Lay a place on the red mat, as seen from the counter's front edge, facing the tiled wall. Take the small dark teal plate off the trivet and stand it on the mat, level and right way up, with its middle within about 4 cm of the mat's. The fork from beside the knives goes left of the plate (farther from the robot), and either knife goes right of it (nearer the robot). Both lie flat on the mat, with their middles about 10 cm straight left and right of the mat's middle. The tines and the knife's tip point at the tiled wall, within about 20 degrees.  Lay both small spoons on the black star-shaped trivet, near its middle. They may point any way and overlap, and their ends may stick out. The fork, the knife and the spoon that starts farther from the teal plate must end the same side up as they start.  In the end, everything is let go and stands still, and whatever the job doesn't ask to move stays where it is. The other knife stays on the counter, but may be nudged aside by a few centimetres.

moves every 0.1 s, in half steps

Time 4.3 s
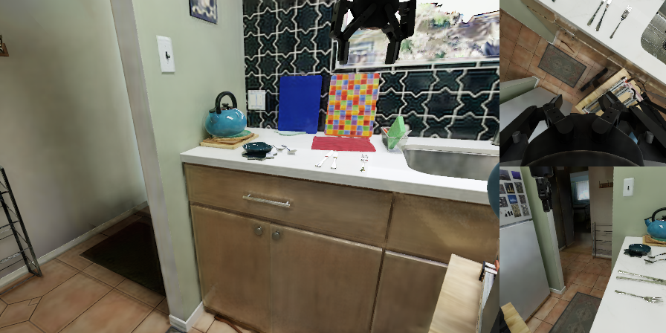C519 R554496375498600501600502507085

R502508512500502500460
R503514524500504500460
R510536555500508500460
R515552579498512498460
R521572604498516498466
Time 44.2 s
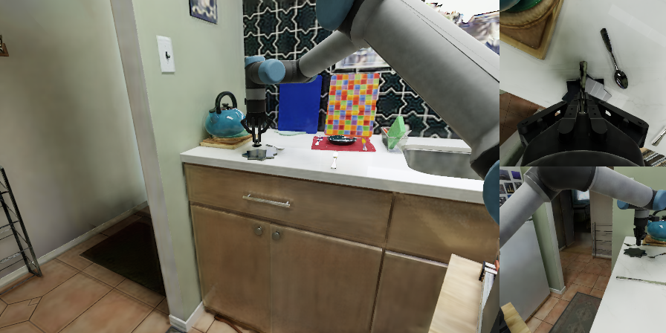C519 R503559492500600500600500498008

R479554491
R495542497
R498534498
R500522498
R500518498
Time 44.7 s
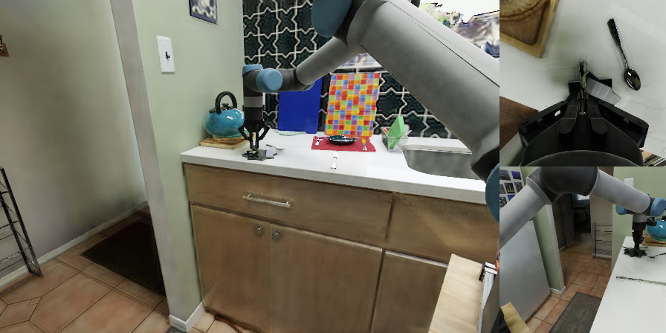C519 R502565492500600501600500497008

R500512498
R500512498
R500510498
R500506498
R500504498
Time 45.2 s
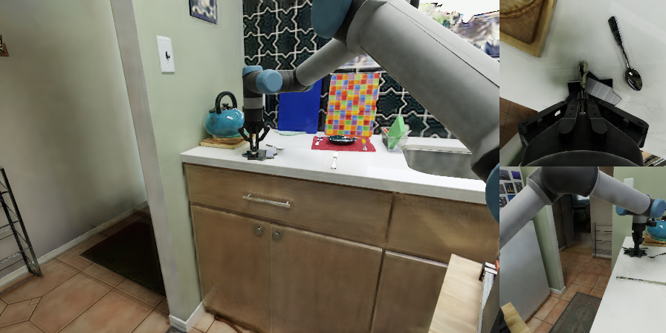C519 R502566491500600500600500497008

hold
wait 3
R500500500500500500514
R500500500500500500514
R500500500500500500514
R500500500500500500506
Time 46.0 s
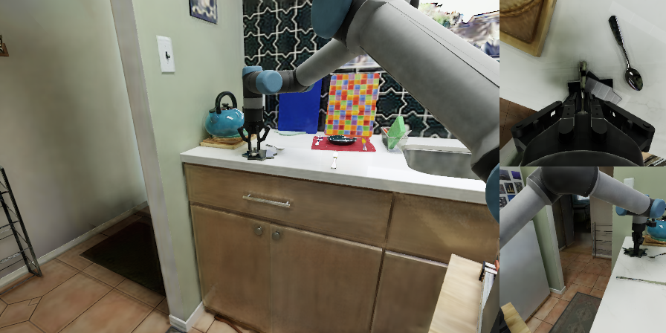C519 R502566491500600500600500497022

hold
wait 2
R500486500
R500472500
R509446507
R516424514
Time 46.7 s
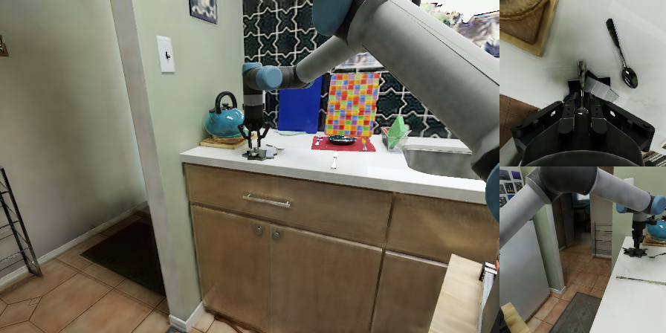C519 R503561491501600499600499497022

R544438538500480500500
R567462559500460502500
R587490574502448502500
R591502574502452502500
R580508563502460500500
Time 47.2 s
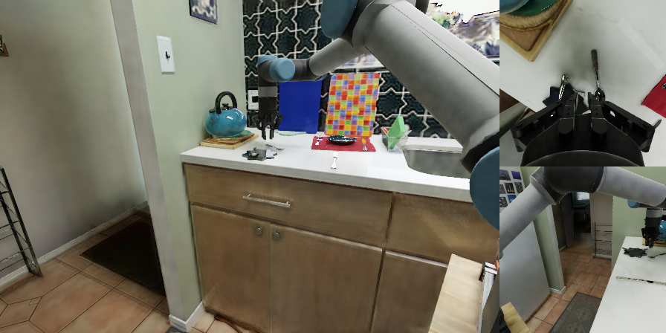C519 R518557504500600500596500527022

R566506555500468500500
R544502536500478500500
R530500526500486500500
R514498512500494500500
R507498509
